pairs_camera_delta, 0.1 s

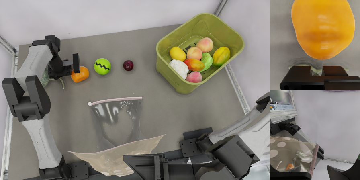R -8 173 443, -98 9 16, -19 -35 -92, 73. L -405 -62 890, -7 40 92, 18 91 -38, 2. Camera 826, 1 -38 -92

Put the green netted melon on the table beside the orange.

R: position x=+0 y=+0 z=+0 grip=+1 | L: position x=-7 y=+5 z=+6 rotation rx=-0.9 ry=+0.2 rz=+0.3 grip=-2
